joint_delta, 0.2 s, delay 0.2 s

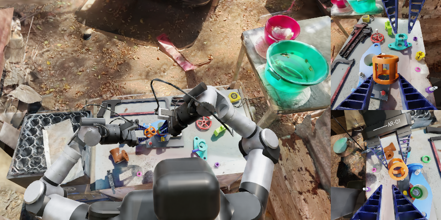R joints -71 -45 36 -96 -102 81 -114, 362 30 289, -12 70 -70, 98 -1 -18, 20. L joints -31 67 -22 -110 112 54 143, 377 97 232, 17 -84 -52, -98 -20 0, 45. Camera 18 17 1204, 44 -1 -90, -6 -100 -2

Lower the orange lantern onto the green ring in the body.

R496512509505510496503499 L519482522488489513502486
